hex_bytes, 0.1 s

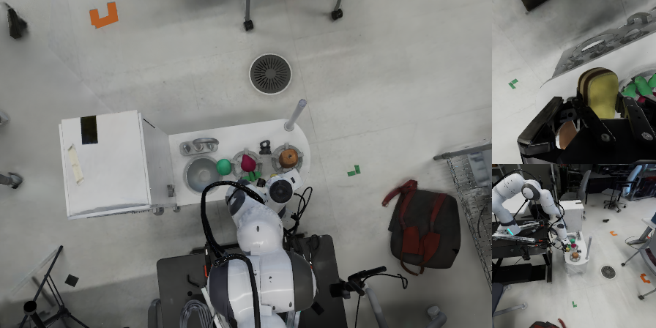R 104 1357 52, 2 100 8, -96 -1 27, 43. Camera 1439, -1 99 10, 100 1 0

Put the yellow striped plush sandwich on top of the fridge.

81D89875F7FF8087EAF66
